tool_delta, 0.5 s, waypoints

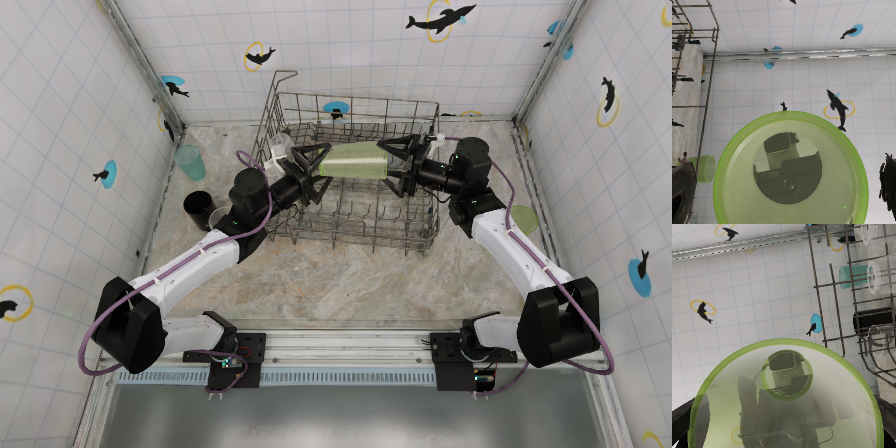R 74 629 507, -90 6 43, -1 99 -15, 81. L -43 629 501, 77 -2 64, -1 -100 -2, 95. Camera 954, -3 87 49, 100 4 0

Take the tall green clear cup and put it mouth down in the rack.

R497501503500499500459 L501499502501500499501
